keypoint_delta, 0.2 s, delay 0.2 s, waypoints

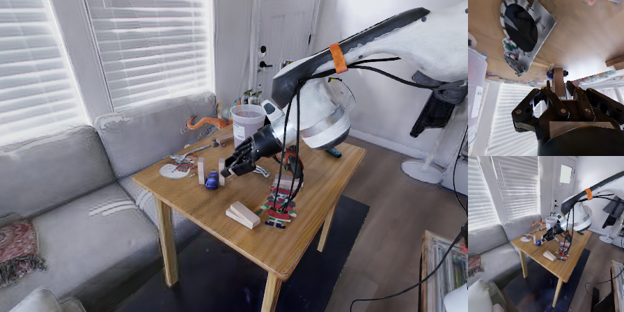R -17 383 551, -77 63 6, -8 -1 -100, 46. Camera 433, 0 53 85, 100 -1 0

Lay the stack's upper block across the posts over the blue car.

R500491499497499499498498499
